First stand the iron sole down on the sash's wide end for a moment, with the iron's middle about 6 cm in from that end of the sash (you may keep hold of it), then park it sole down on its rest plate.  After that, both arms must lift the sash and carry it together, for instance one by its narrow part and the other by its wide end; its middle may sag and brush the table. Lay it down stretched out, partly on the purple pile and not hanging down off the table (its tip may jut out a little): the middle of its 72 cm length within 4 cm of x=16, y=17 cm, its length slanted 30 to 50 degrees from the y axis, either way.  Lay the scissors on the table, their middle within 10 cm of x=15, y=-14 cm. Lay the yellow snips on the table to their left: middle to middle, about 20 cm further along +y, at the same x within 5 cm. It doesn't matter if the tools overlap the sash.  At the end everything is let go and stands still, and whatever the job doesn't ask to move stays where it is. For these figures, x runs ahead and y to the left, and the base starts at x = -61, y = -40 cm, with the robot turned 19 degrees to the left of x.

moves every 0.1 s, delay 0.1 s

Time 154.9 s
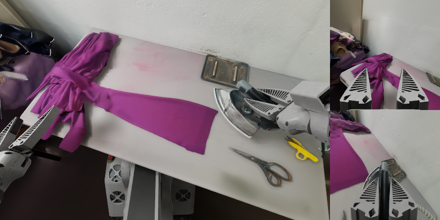C566 R570604305473570567569465564037e597560167 L412593284495534594595472516119e436552121 E500533

R470504491499480500490
R469504491499480500490
R468504491499479500490
R467505490498479501490
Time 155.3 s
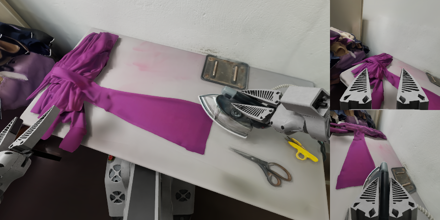C566 R558605302456570557547464581037e600556170 L412593284495534594595472516119e436552121 E500533

R467503491498480501490
R467501493499480501490
R466501492499479501490
R468502493499481502490
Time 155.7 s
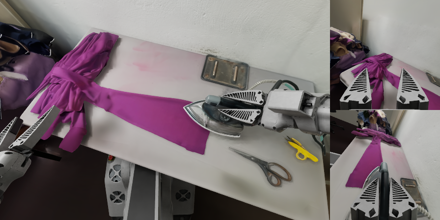C566 R546606298442571541522465591037e604553178 L412593284495534594595472516119e436552121 E500533

R469502494500483502490
R472508494500488501490
R475513495499493501490
R481517496498498501490
